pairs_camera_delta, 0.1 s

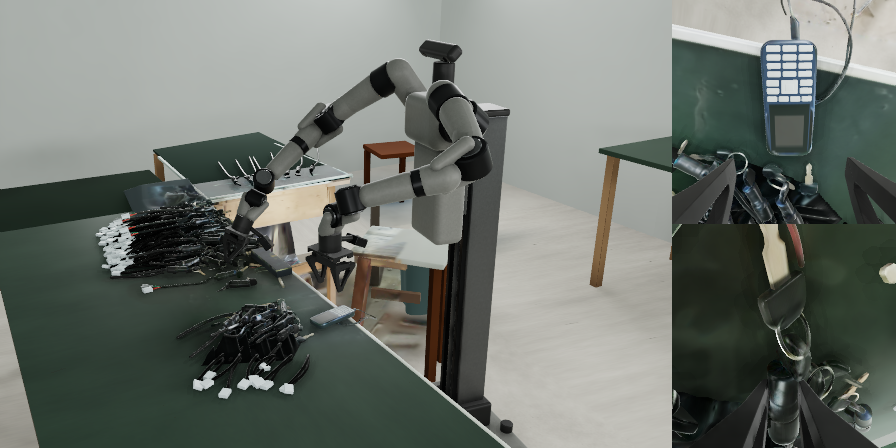R -320 100 2073, -41 90 15, -15 9 -98, 18. L -14 145 1715, 0 94 34, 67 25 -70, 68. Camera 829, 0 -94 -34

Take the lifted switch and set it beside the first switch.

R: position x=-4 y=-46 z=-13 rotation rx=+0.3 ry=+0.3 rz=+0.7 grip=-9 | L: position x=+0 y=+0 z=+0 rotation rx=+0.1 ry=+0.0 rz=+0.1 grip=+1
